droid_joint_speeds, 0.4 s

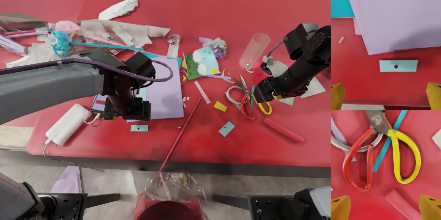R joints 1 104 77 -61 -1 -11, 335 -343 89, 3 2 -100, 20 -98 -1, 65. L joints -41 109 81 -62 -2 -41, 267 121 76, 3 2 -100, -1 -100 -2, 82. Camera 56 2 563, 44 1 -90, 1 -100 -1

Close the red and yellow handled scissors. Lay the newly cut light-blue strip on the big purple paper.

[0.00, 0.07, 0.02, 0.02, -0.01, -0.01, 0.30, -0.04, 0.11, 0.08, -0.01, 0.02, -0.02, 0.12]
